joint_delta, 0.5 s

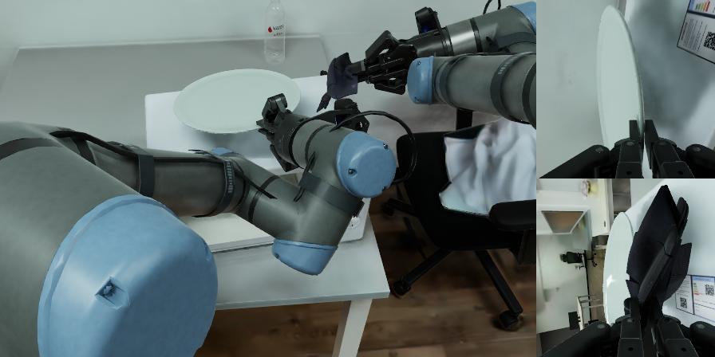R joints -91 -120 -93 -40 157 16, 665 -225 391, 11 92 -37, -4 -37 -93, 11. L joints -131 -119 -103 -8 143 45, 561 -51 368, 81 35 -46, -42 -19 -89, 8. Camera -122 -3 961, 68 -5 -73, -8 -100 0

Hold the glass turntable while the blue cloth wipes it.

R500500500500500500489 L468397484704581562492
